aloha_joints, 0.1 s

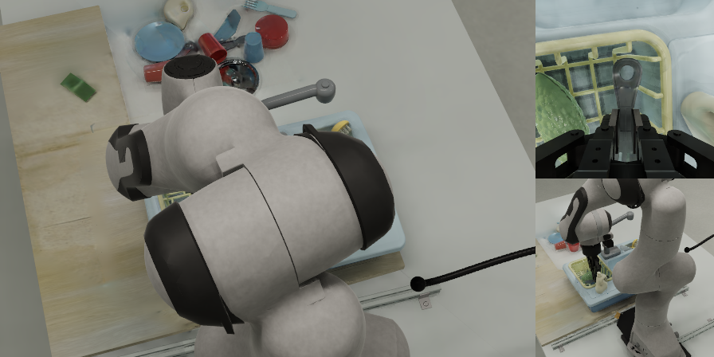R joints -18 -10 28 -159 14 136 50, 310 59 108, -25 5 -97, -96 12 26, 10. Camera -243 109 1294, 45 -12 -88, -26 -96 0
[-0.322, -0.168, 0.490, -2.783, 0.245, 2.373, 0.867, 0.12]

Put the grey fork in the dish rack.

[-0.332, -0.082, 0.484, -2.775, 0.238, 2.446, 0.845, 0.00]
